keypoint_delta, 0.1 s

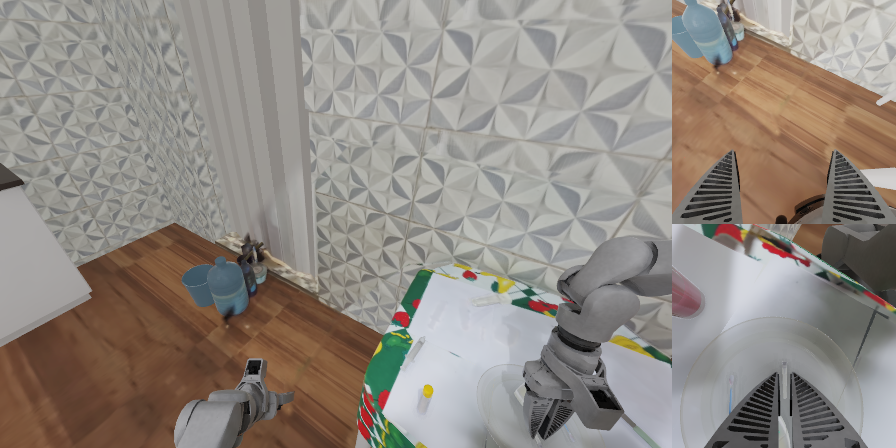R 416 665 244, -2 98 -20, -100 0 10, 14. L -194 844 396, 2 86 51, 100 -2 -1, 119. Base. Camera 692, 0 54 84, 100 0 0

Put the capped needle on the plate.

R500500500504500499495500500 L500500500 B500500500
